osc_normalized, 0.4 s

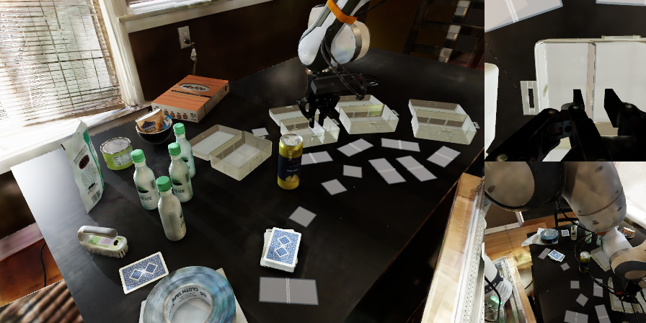R 526 -325 50, -4 -1 -100, 64 77 -3, 28. Camera 195 495 546, 49 -63 -60, -80 -60 -3

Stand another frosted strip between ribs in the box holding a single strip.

[-0.002, -0.001, 0.044, 0.000, 0.000, 0.000, 0.36]
